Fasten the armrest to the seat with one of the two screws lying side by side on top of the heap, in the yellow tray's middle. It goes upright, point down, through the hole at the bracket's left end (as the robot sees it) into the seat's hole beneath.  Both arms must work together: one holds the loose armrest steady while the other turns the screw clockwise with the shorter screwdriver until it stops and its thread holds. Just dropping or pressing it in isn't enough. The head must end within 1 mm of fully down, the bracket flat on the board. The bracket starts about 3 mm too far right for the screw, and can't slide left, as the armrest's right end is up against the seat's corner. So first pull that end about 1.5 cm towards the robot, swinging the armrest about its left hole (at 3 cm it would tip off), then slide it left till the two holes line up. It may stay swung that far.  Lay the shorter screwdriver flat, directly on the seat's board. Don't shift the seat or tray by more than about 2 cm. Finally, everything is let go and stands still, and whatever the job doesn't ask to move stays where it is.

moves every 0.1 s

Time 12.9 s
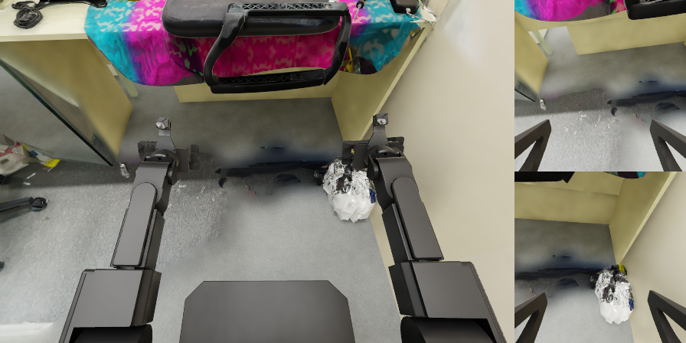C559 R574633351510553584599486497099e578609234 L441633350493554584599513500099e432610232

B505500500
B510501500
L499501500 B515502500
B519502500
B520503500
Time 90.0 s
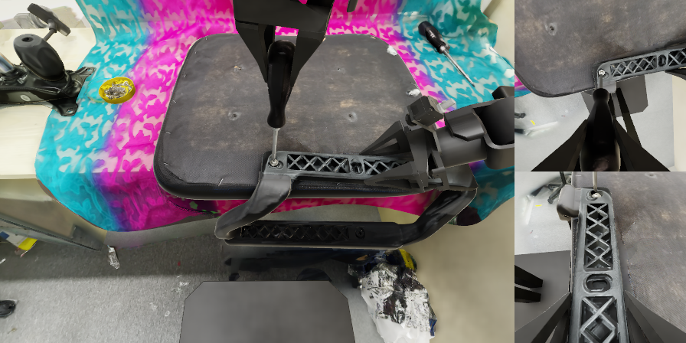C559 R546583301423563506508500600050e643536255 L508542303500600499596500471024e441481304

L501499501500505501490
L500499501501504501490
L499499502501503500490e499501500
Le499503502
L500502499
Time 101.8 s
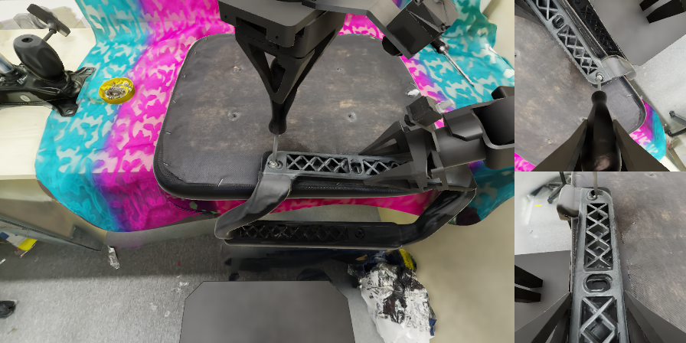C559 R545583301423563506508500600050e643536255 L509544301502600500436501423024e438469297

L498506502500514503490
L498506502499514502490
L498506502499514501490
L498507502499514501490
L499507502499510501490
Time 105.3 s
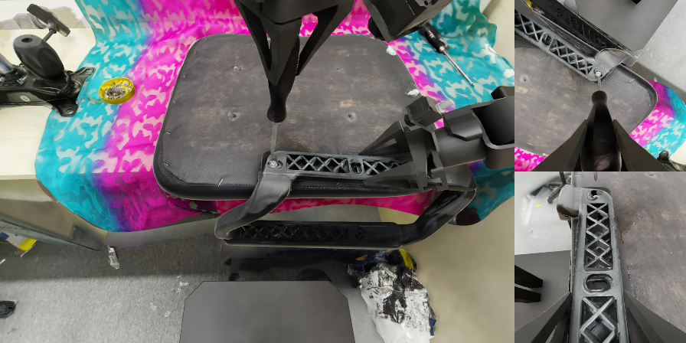C559 R545583301423563506508500600050e643536255 L508539301500600499415499448024e440468297

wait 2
L500492501
L499485503500499499490
L498491512498492494490
L495503518495486490490
R501501500501500499526 L491512523493484488490
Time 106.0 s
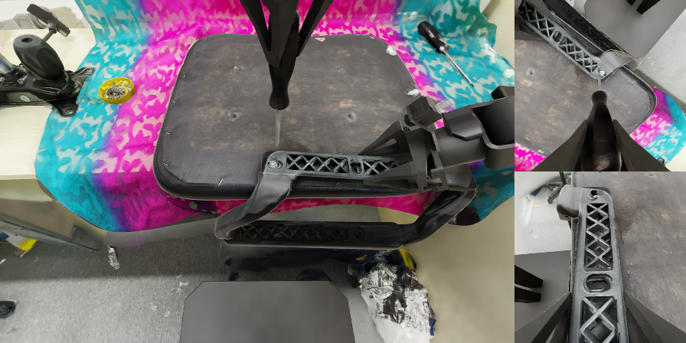C559 R545583301423563507508500600050e643536255 L507536305507600495421502439024e436469296

R501501500501500500526 L489516524492484488490
R501501499500500500524 L493513522492484487490
R500498499500500500506 L493512522493484487490
R500487500 L492513523493485487490
R500476500 L491514522493485488490
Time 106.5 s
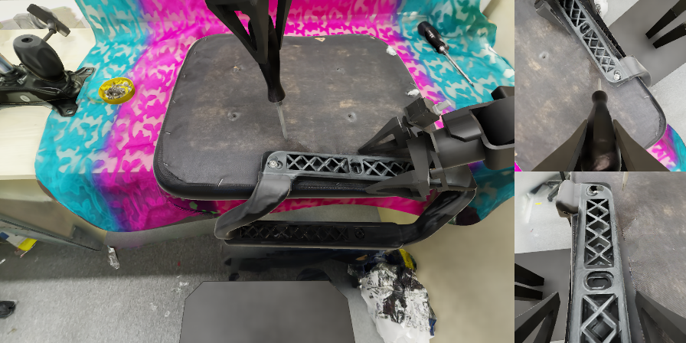C559 R546583300424564506509501600074e643536255 L505542315530595488441508420024e423483299

R501469500 L491514523492484488490
R503467499 L491513523493484488490
R517471494 L491513523493485489490
R529475491 L491513519493486490490
R528483492 L493510515496489492490
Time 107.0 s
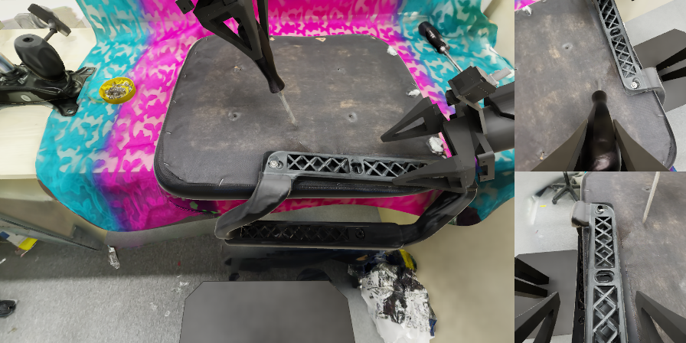C559 R552572298424564505508501600074e646528249 L503547325549586488463508407024e414495299

R528485493 L492510514496491493490
R530485489 L493510515495490492490
R534487491 L492511516495489492490
R523493498501503499500 L489513518494487491490
R509497502 L490513521494485489490
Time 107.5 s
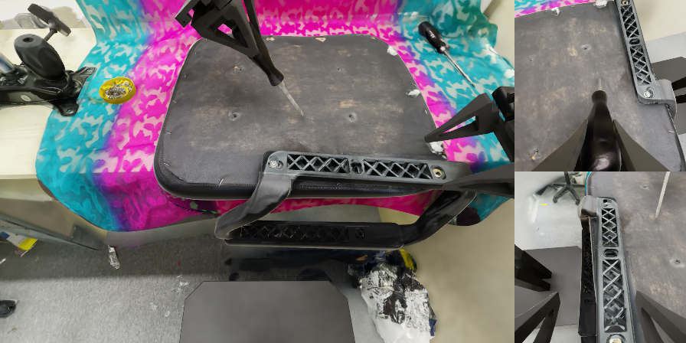C559 R562567294423564506508500600074e649519238 L501550332564577491481504402024e408502298

R502498502 L490517519494486491490
R502498501 L489520515495489493490
R502498501 L493520508497494496490
L494520504498497499490
L490522502e493521497
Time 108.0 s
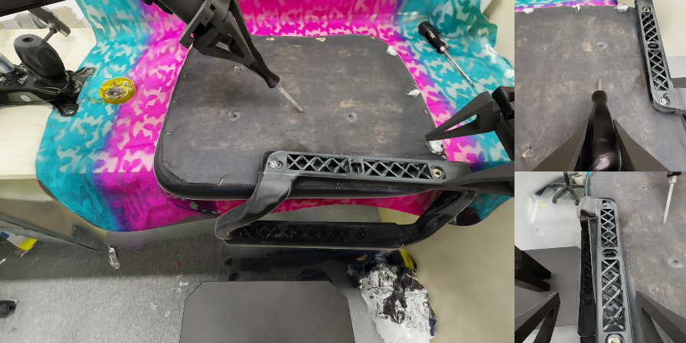C559 R562566294423564506508499600074e649519238 L499557337571571495493500400024e405510297

L485524501e490522495
L480531501
L476534502
L477537501498498502490
L480536500498498501490
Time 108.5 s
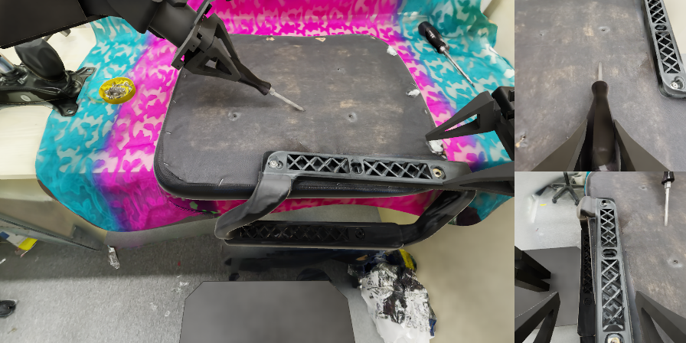C559 R562566294423564506508499600074e649519238 L493566338571570496493502400024e402517295

L484533500
L485532499
L489523498
L490520499
L491520499
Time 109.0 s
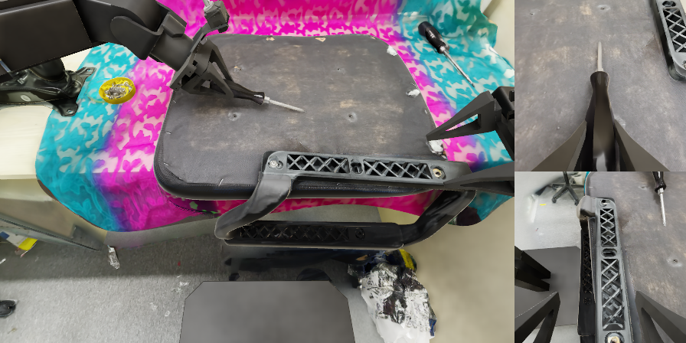C559 R563566294423564507508499600074e649519238 L489576338571570496493501400024e401522294

L491519499
L492519498
L492517499
L492518499
L493515499
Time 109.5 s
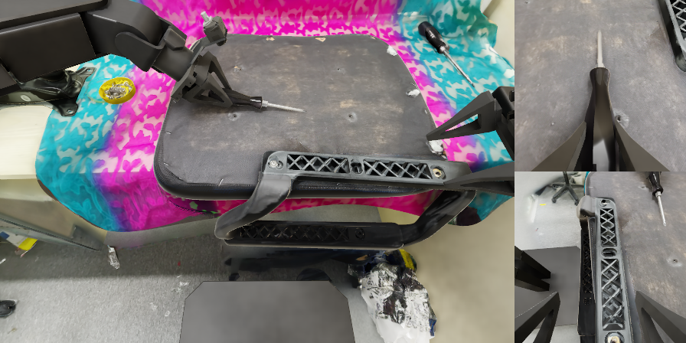C559 R563566294423564507508499600074e649519238 L488580338572570496493501400024e401525294

L494513498
L494514499
L494516498
L494517498
L495513498
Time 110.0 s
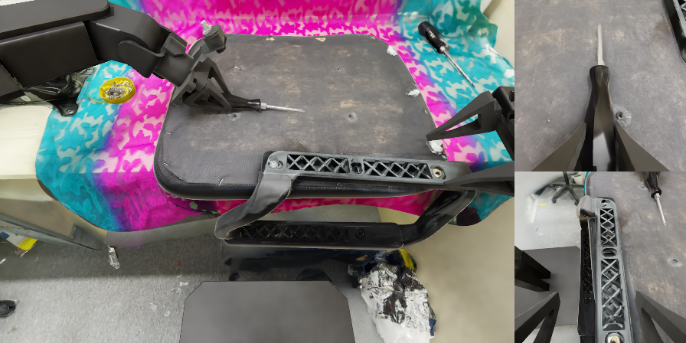C559 R563566294423564507508499600074e649519238 L488583338572570496494501400024e401527294

L495511498
L495508498e498510497
L495509498
L497509498
L496508498
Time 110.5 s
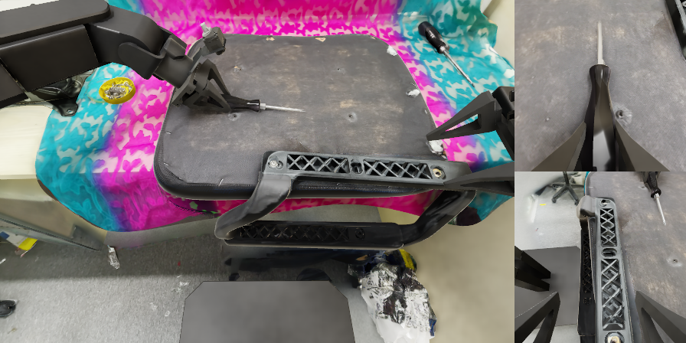C559 R563566294423564507508499600074e649519238 L487584338572570496494501400024e400528293

L497507498
L497505499
L497504499
L497504500
L497503500
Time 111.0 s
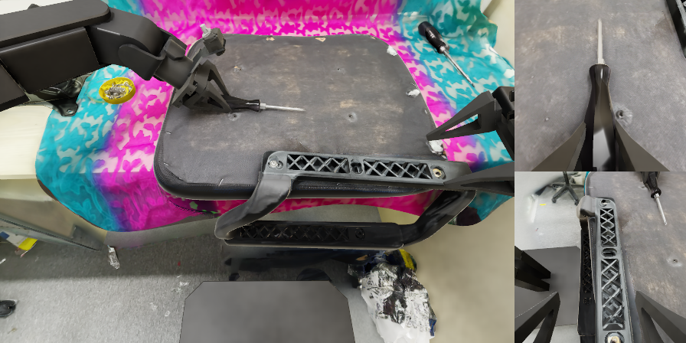C559 R563566294423564507508499600074e649519238 L487584338572569496494501400024e400529293

L497502500
L498502500
L498501500
hold
hold
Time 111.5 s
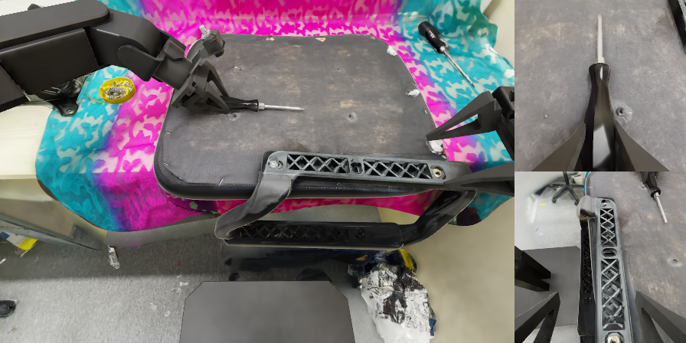C559 R563566294423564507508499600074e649519238 L487585338572570496495500400024e400529293

hold
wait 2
L500500500500500500533
L500500500500500500533
L501499500500500500528
L503499496500502500509
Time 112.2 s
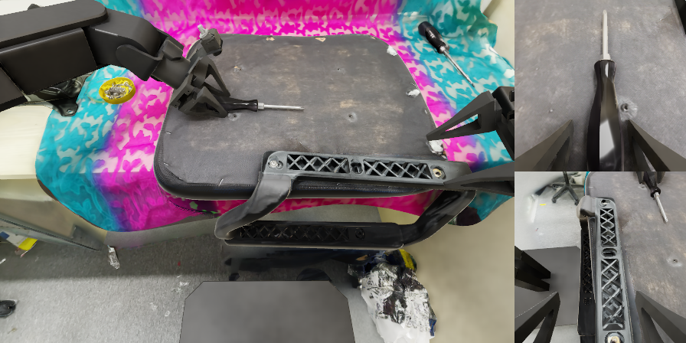C559 R563566294423564507508499600074e649519238 L486585340571570498496501400053e400529292

L504499495
L504499496
L504499496
L504499496
L504499496
L504483496
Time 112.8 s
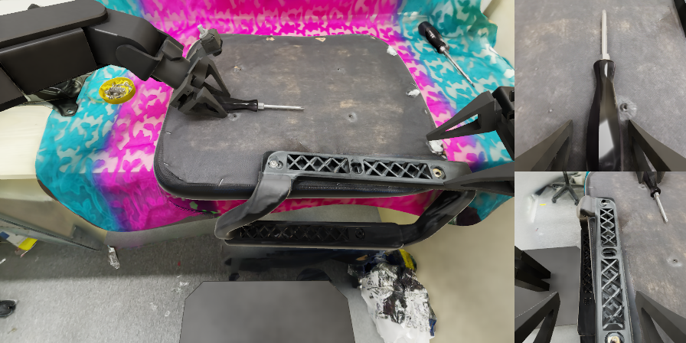C559 R563566294423564507508499600074e649519238 L485585339571571497496500400054e399528292

L503467496
L496455499
L492446503503501498500
L488450503503501498500
L487455501503501498500
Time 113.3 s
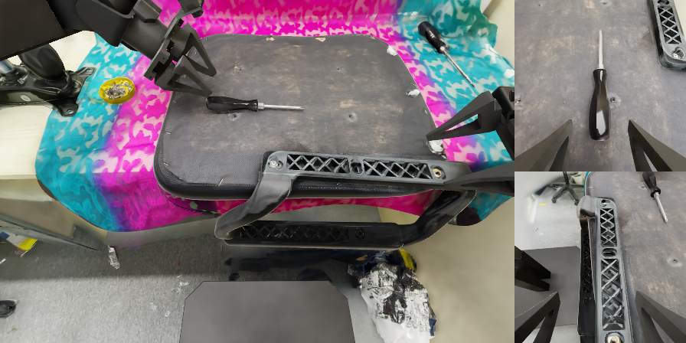C559 R563566294423564507508499600074e649519238 L480569339570571495496498400055e396520290

L494469501
L501482501
L506490498
L507491498
L507491498
L507491498
L506491499
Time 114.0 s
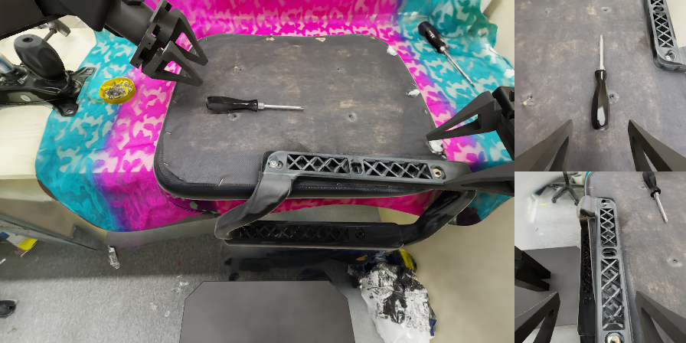C559 R563566294423564507508499600074e649519238 L478565339570571497496499400055e395516288

L504492500
L503495500
L502498500
L501499499
L501499500
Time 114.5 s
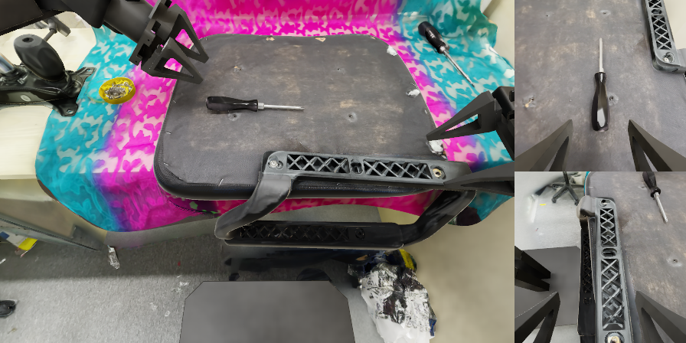C559 R563566294423564507508499600074e649519238 L478564339571571497495500400055e395516288

hold
hold
hold
hold
hold
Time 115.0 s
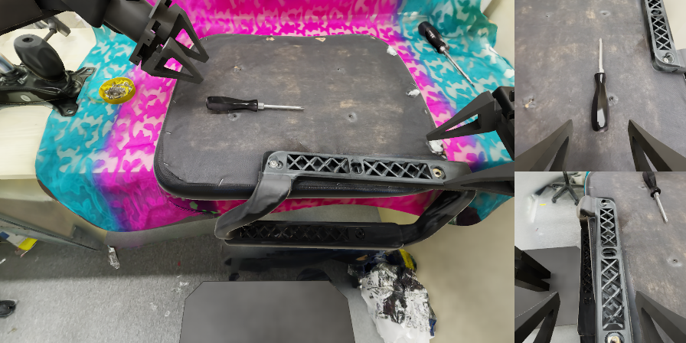C559 R563566294423564507508499600074e649519238 L478564339571571497495500400055e395516288

hold
hold
hold
hold
hold
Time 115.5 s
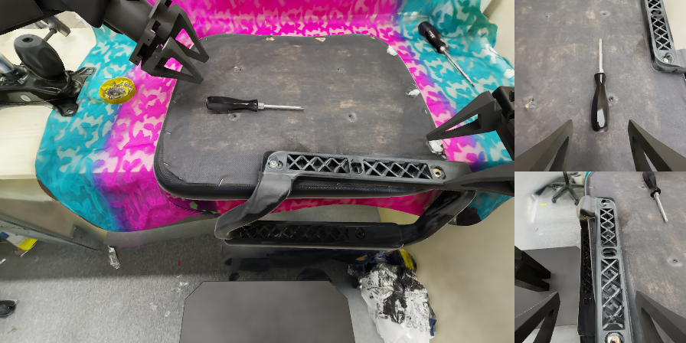C559 R563566294423564507508499600074e649519238 L478564339571571497495500400055e395516288

done
